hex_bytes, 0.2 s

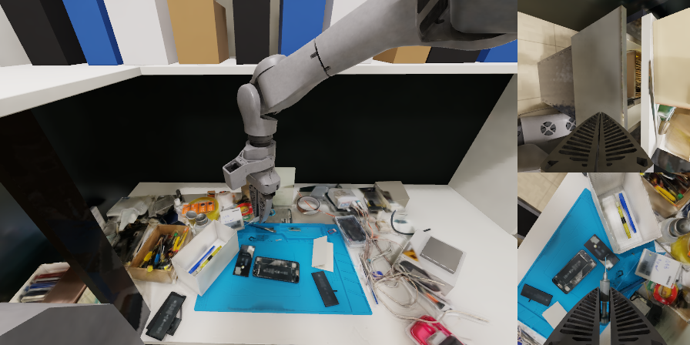R 1 445 449, 0 100 -1, -58 1 82, 14. L -413 635 106, 4 71 71, 4 -71 71, 0. Base. Camera 831, 0 54 84, 100 1 0

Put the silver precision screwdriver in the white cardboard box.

8FE8A17D97DC7E1725FFF800800800800800800FFF800800800
